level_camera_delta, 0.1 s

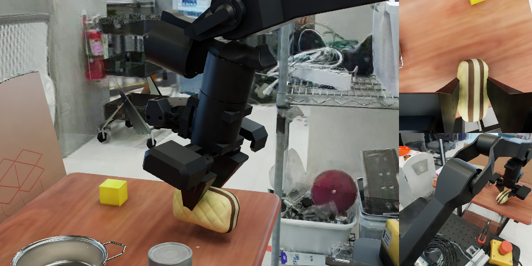R -1 287 645, -21 97 14, 56 1 83, 31. Camera 335, 0 30 95, 100 0 0

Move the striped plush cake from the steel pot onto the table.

R501499502500500500494
